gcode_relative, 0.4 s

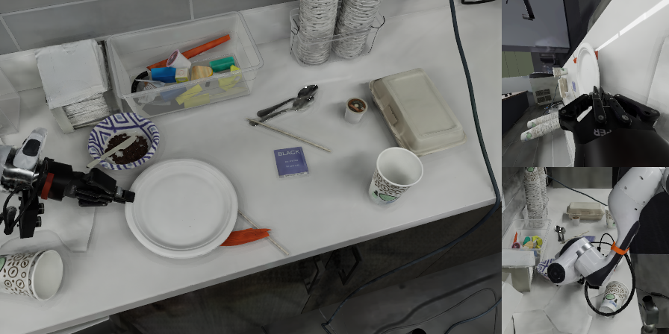R 538 -162 48, -18 -88 -45, 9 44 -89, 8. Camera 118 -326 804, 51 -10 -85, -17 -99 2

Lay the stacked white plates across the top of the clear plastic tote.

G91 G1 X0.4 Y0.3 Z1.9 A-0.2 B0.0 C0.0 S0.0
